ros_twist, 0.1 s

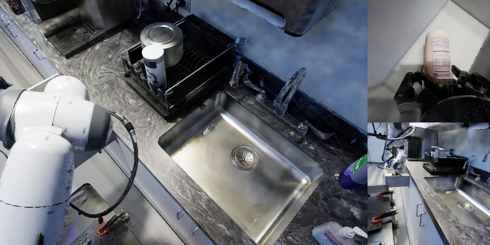R 302 570 -158, -13 42 -90, 86 50 11, 83. Camera 227 -191 798, 40 36 -84, 68 -74 1

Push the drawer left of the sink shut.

twist: {linear: {x: 0.000, y: 0.000, z: 0.000}, angular: {x: 0.00, y: 0.00, z: 0.00}}
gripper: {position: 0.083}
